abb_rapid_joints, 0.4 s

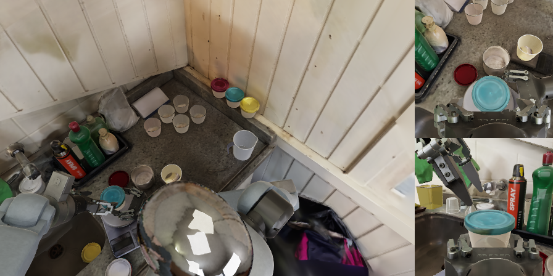R joints -59 56 -18 137 30 -29 35, 409 36 307, 85 49 -21, 50 -87 0, 66. L joints 75 68 -47 -121 -117 17 28, 394 51 381, 20 -45 -87, -92 -39 0, 94. Camera -56 53 1200, 38 -40 -83, -72 -70 0
T_ROB_R: MoveAbsJ [-59.0,56.1,-18.2,137.3,29.7,-28.8,34.7], vmax, fine, tool0;
T_ROB_R: g_MoveTo 66.5;
T_ROB_L: MoveAbsJ [74.8,67.8,-47.2,-120.8,-117.2,16.7,28.2], vmax, fine, tool0;
T_ROB_L: g_MoveTo 94.4;

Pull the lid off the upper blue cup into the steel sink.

T_ROB_R: MoveAbsJ [-58.9,56.1,-18.2,137.3,29.7,-28.7,34.7], vmax, fine, tool0;
T_ROB_R: g_MoveTo 25.5;
T_ROB_L: MoveAbsJ [75.8,68.0,-47.5,-121.0,-117.7,16.1,27.3], vmax, fine, tool0;
T_ROB_L: g_MoveTo 95.1;
